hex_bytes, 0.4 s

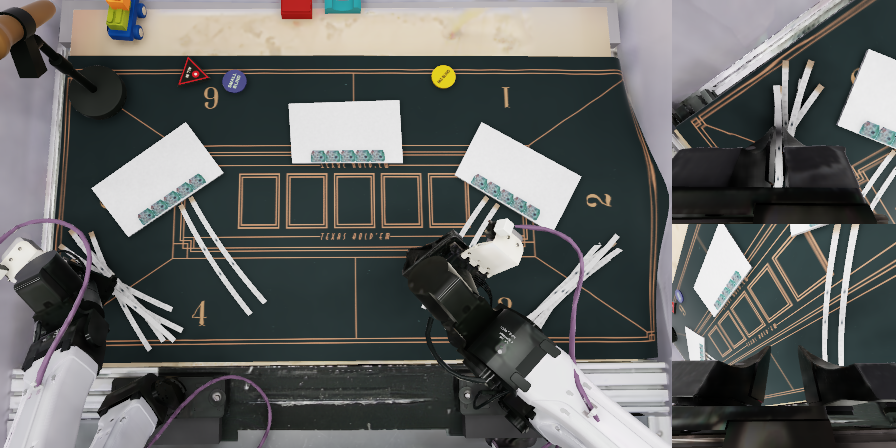R 156 712 28, 3 78 63, 74 40 -53, 45. L -437 787 -7, -53 77 35, 55 0 84, 8. Camera 813, 1 99 12, 100 -1 0

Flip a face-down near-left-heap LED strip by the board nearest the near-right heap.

71E5D97D6A4D6699F28458C38646EB8418077D6FDC
